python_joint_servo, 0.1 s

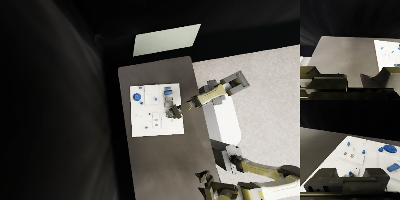R joints 14 96 32 37 -1 0, 393 -148 26, 86 23 -46, 26 -97 0, 25. L joints -1 71 72 -42 0 -1, 332 244 223, 74 -2 -67, -1 -100 2, 73. Camera 520 -124 1058, -2 -16 -99, -98 20 -1
right.servo_j([0.249, 1.676, 0.559, 0.644, -0.009, -0.006])
right.gripper.move(0.025)
left.servo_j([-0.012, 1.244, 1.248, -0.737, 0.007, -0.018])
left.gripper.move(0.073)

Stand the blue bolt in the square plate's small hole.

right.servo_j([0.246, 1.562, 0.580, 0.554, -0.013, -0.005])
